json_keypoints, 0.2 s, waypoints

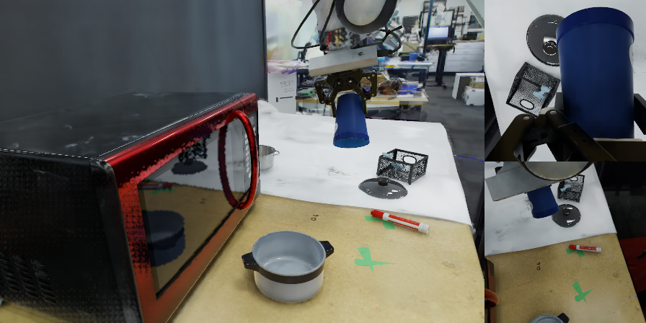R 620 -199 221, -6 -33 -94, 94 29 -16, 68. Camera 316 577 394, 61 -71 -35, -77 -64 -4
{"arm": {"points": [626.8, -159.8, 334.5, 578.3, -212.4, 228.5, 661.5, -186.5, 214.4]}}

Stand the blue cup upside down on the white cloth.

{"arm": {"points": [646.8, -158.2, 281.0, 628.9, -225.6, 180.4, 675.6, -212.5, 175.1]}}
